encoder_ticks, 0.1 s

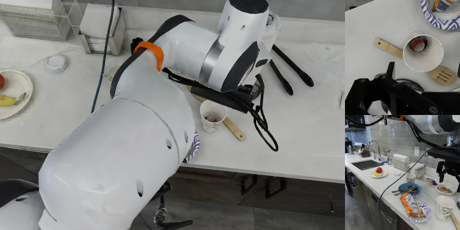R joints -29 17 -2 -98 1 116 -8, 552 -329 212, 0 -1 -100, 41 91 -1, 88. Camera 167 -207 873, 46 2 -89, 2 -100 -1
1713,2237,2030,930,2059,3365,1959,88

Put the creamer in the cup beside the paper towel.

1712,2224,2030,906,2065,3379,1956,88
